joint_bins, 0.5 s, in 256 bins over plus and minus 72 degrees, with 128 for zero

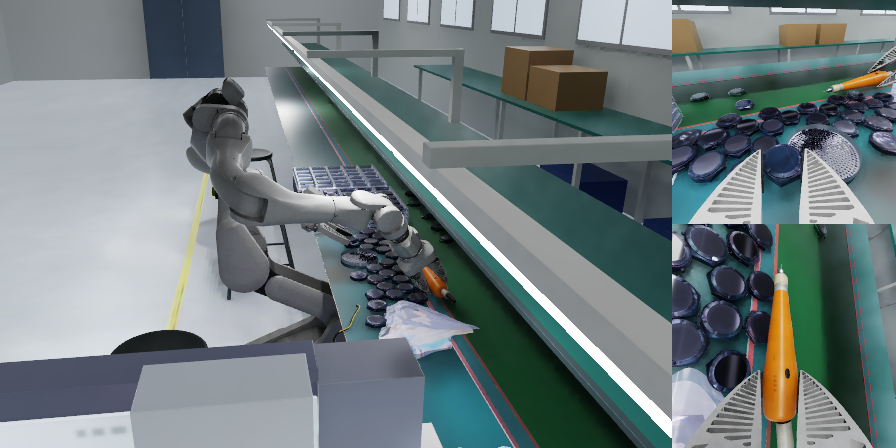R joints -92 -83 -7 -110 4 -6 40, 553 -317 60, 54 33 -77, 81 3 58, 46. L joints 130 51 21 -152 -31 22 36, 361 78 56, 84 -28 -47, -32 -95 0, 51. Camera 63 -1819 806, 13 93 -34, 99 -14 0

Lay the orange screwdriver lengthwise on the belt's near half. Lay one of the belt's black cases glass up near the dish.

151 152 113 146 107 136 138 2 140 131 129 138 137 109 127 24
